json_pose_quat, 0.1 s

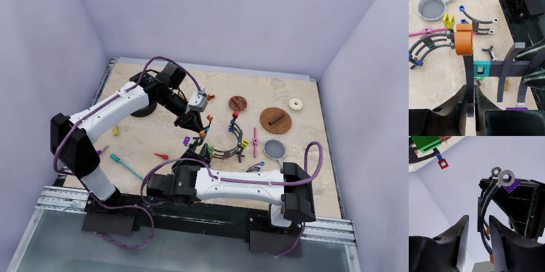R 176 -4 245, 87 -1 -49, 26 85 45, 27. L 249 -1 227, -26 -84 -48, -96 26 6, 9. Camera -118 -37 864, 47 3 -88, 10 -99 2
{"right": {"position": [0.176, -0.004, 0.245], "rotation": [0.489, 0.235, 0.829, 0.134], "gripper": 0.027}, "left": {"position": [0.249, -0.001, 0.227], "rotation": [0.419, 0.536, -0.674, 0.288], "gripper": 0.009}}

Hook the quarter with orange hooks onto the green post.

{"right": {"position": [0.176, -0.004, 0.246], "rotation": [0.482, 0.242, 0.830, 0.143], "gripper": 0.028}, "left": {"gripper": 0.000}}
